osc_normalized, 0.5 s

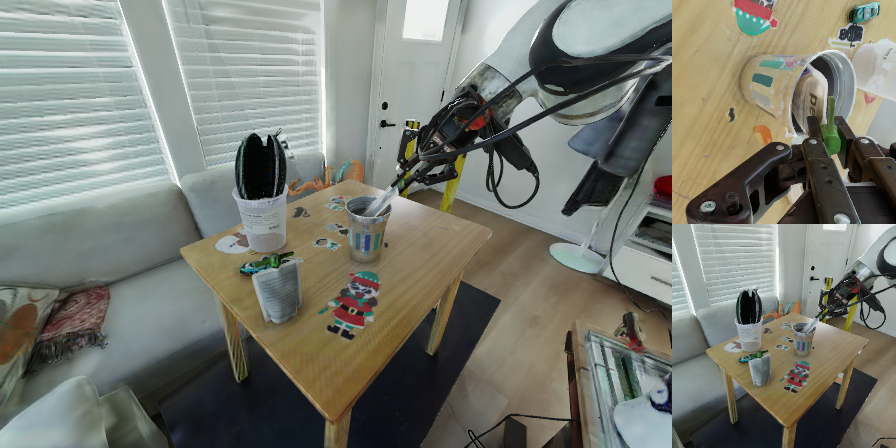R 553 49 175, 52 29 -80, 73 35 59, 16. Camera 386 510 377, 48 -70 -53, -82 -57 1

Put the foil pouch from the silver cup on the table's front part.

[-0.149, -0.097, 0.365, 0.000, -0.007, 0.003, 1.00]
